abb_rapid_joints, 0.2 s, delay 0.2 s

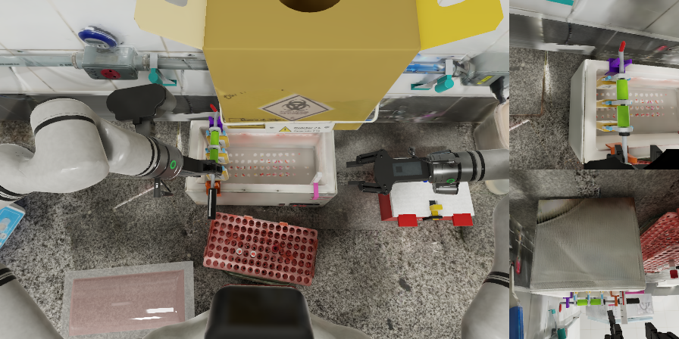R joints -123 -64 -34 -29 51 -114 225, 329 -196 221, -1 97 -26, -100 -1 -1, 34. L joints -72 -53 114 100 73 87 -247, 328 103 233, 17 -30 -94, 0 -95 30, 39. Camera 149 5 845, 29 0 -96, 1 -100 0
T_ROB_R: MoveAbsJ [-123.1,-64.4,-34.1,-29.0,51.4,-114.3,225.0], vmax, fine, tool0;
T_ROB_R: g_MoveTo 33.6;
T_ROB_L: MoveAbsJ [-71.5,-52.7,114.2,100.2,73.3,86.5,-247.2], vmax, fine, tool0;
T_ROB_L: g_MoveTo 39.2;

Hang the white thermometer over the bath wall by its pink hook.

Stop;
